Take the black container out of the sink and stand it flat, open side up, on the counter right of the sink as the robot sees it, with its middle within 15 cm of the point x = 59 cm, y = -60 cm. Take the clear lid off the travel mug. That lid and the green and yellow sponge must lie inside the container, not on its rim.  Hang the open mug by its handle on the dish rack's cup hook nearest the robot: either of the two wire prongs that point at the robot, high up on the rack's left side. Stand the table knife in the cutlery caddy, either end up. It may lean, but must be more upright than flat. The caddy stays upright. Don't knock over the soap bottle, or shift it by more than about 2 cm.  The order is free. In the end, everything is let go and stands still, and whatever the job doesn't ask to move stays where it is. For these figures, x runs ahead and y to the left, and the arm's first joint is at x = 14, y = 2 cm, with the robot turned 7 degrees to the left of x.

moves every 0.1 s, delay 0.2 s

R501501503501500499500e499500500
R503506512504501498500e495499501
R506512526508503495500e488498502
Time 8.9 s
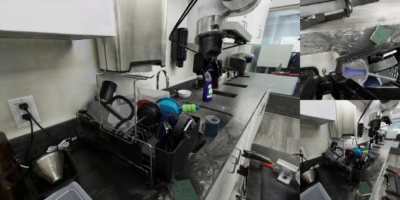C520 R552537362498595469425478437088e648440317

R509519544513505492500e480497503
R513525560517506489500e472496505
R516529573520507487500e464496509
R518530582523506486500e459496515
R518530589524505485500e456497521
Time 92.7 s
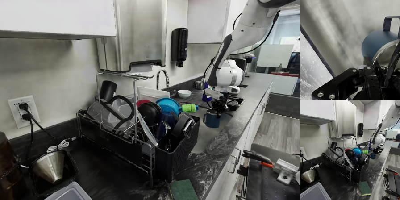C520 R611609454500600500468500595006e611459374

R499498502
R499499502
hold
hold
hold
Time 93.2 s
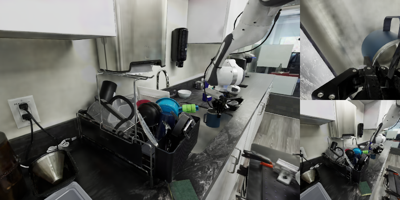C520 R611608454500600500469500595006e611458372

R493489494499498501495
R485479488498496502495
R479468482498495504495
R475462477498495505495
R476459474498495505495
R477459472498495505495
R477460472498495505495
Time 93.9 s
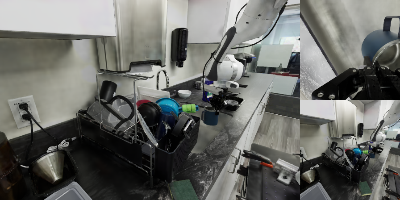C520 R605600450497600497464502593006e613454367

R477461472499495505495
R477462473499496505495
R477462474499496505495
R477461474499495504495
R477461475499495504495
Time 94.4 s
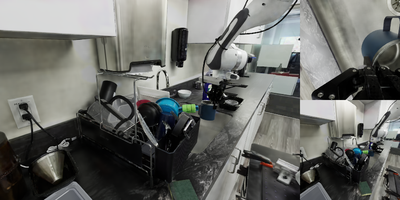C520 R596586441492600494458502591006e619446356

R477461474499495504495
R476462474500496505495
R475462474500496504495
R475463474500495504495
R475463474501495504495
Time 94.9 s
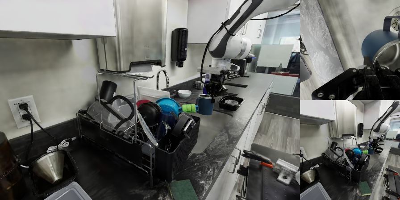C520 R587573432489599491452502588006e627441345

R474463474501495504495
R475463473502496503495
R475463473502496503495
R475464472503496503495
R475464472503496503495
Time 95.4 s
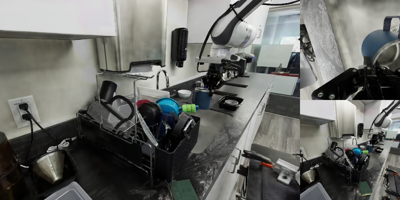C520 R579560422486598490446501584006e635439334

R475465472503496502495
R475465472504496502495
R475466472504496501495
R475466471505496501495
R475467471505496501495
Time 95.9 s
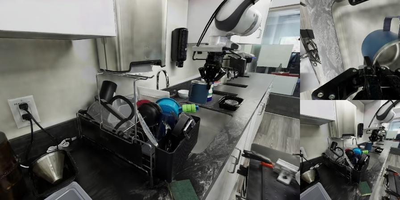C520 R570548411485598491441498581006e643439325

R475467470505496502495
R475469469505496502495
R475470469505496502495
R474472468505496502495
R473474467505495502495
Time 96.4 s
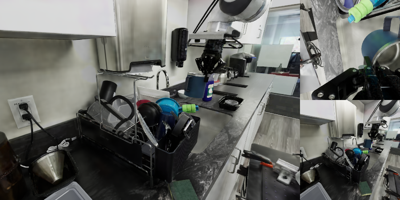C520 R562536400485599495437494577006e649440316

R473477466505495502495
R472478465504495503495
R471481463504495504495
R470483462503495504495
R469487459502495505495
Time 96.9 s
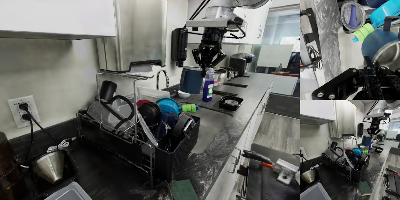C520 R554528387484599500432489572006e654442310

R468489457502495506495
R468493457501495507495
R467496457501495508495
R466498458502495508495
R466500458502495509495
